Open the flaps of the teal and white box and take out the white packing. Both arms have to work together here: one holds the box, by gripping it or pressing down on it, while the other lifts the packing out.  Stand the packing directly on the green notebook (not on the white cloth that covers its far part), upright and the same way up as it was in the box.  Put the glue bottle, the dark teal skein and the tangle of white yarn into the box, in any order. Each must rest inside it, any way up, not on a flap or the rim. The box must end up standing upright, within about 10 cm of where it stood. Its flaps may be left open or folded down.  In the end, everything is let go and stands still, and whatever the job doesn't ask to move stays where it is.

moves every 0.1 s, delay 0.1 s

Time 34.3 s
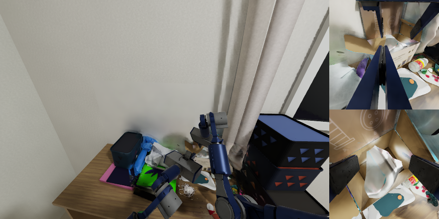C525 R567629379534587536573501431085e549602293 L542625366560535572577499436000e450627263 E500524

R502502501 L502501502
R501502501 L502501502
R502503501500499499500 L502501503
R502503501 L502501503e509496495
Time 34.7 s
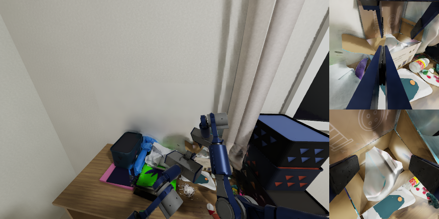C525 R567630379534587536573500431085e550602293 L543626367560535572577499436000e451627263 E500524

R502503501 L503502502e509496494
R501502501 L503502501
R501503501 L502502502
R501503501 L502501503
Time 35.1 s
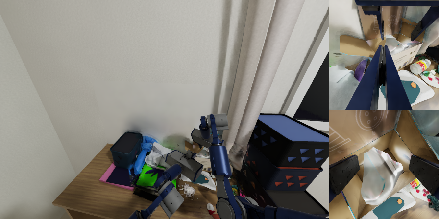C525 R568631380534587537573500432085e550603293 L544626368560535572577499436000e452626263 E500524

R501504500 L502501503
R501504500 L503501502
R501503500 L502501501
R501502500 L502501501
